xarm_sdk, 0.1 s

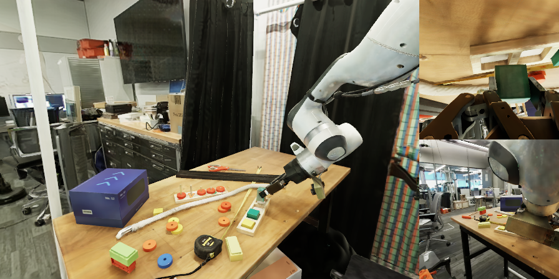R 475 -121 53, 63 34 -70, -30 94 18, 37. Camera 115 474 432, 71 -66 -25, -68 -73 -3
arm.set_servo_cartesian([474.7, -120.9, 53.1, 165.6, 44.1, -172.1])
arm.set_gripper_position(381)

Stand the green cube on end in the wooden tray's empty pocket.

arm.set_servo_cartesian([477.1, -124.3, 53.0, 165.9, 44.3, -172.4])
arm.set_gripper_position(3)
